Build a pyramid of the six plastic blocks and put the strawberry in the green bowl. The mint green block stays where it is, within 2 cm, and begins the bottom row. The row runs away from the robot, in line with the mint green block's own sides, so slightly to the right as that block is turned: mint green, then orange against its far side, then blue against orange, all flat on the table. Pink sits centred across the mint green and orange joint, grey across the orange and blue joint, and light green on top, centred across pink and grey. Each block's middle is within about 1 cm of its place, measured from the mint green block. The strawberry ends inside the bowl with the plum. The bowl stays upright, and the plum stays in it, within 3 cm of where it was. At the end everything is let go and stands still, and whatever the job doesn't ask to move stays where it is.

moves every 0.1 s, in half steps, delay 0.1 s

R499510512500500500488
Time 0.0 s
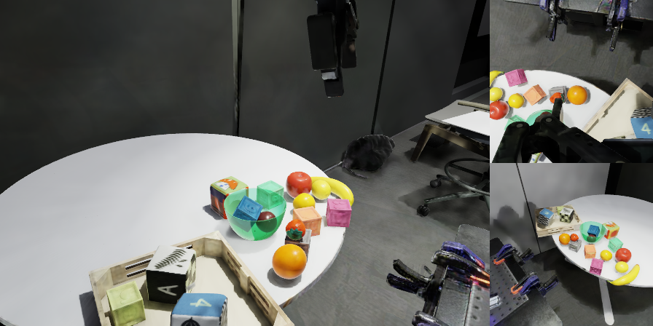C526 R535533372525596511461520410089e631451330

R497518526500498500488
R497546557497492503491
R497570586496484505500
R503600619494472509500
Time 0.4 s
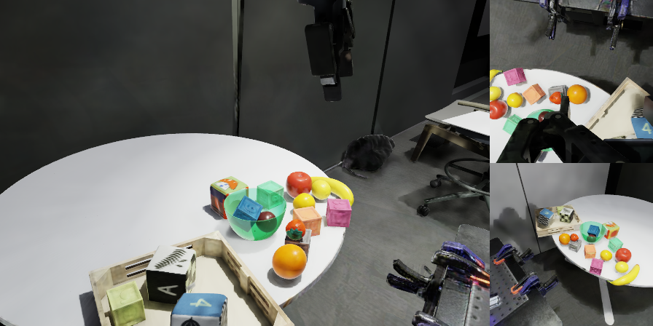C526 R534536375524596510462519409076e629451331

R509618635491464510500
R511626642491458512500
R513628642491456512500
R512628640491454512500
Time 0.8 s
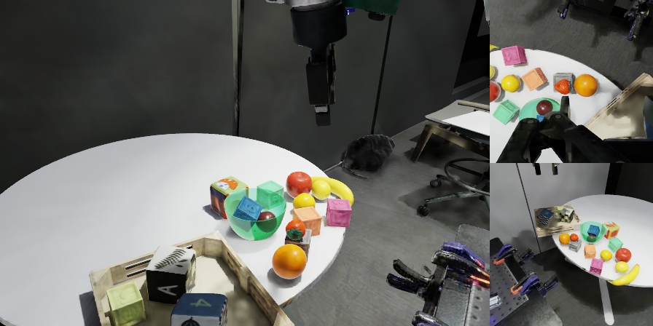C526 R534553393517598508476512404076e624450337

R510628638491452512500
R509630635491452512500
R507632633491452512500
R505638628490452514500
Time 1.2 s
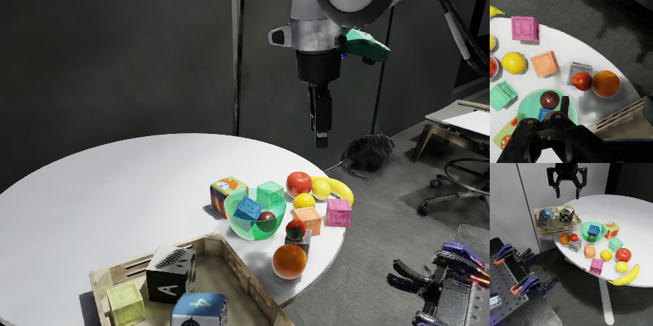C526 R536572414510599506498506400076e615451347

R500642622488454513500
R494644612491462512500
R492644606491468510500
R491632580494478509500
